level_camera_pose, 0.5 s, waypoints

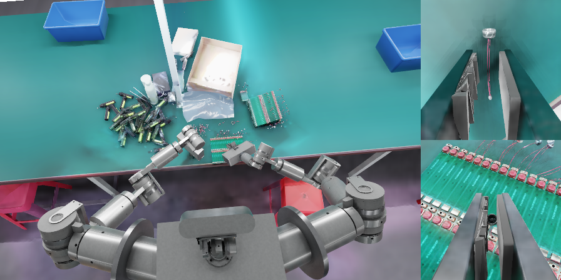R 78 1324 644, -39 64 66, 86 0 51, 6. L -135 1368 606, 0 100 0, 72 0 -69, 13. Camera 1381, -2 89 46, 100 2 0
R519831411461564566586500551006 L466842402500600500572500431013

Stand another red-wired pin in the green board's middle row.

R520831411461565566586500551021 L466842401500600500572500431005
